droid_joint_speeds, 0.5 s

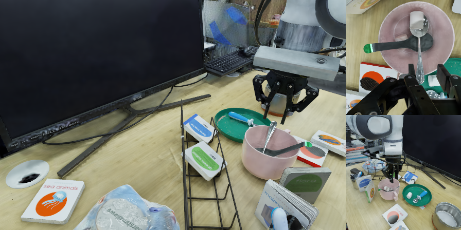R joints 1 2 -2 -138 1 141 75, 492 -12 138, 0 0 -100, 98 21 0, 36. Camera 351 502 432, 57 -62 -54, -72 -69 3

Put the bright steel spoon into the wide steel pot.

[-0.01, 0.15, 0.00, -0.02, 0.01, 0.18, 0.00, 0.72]
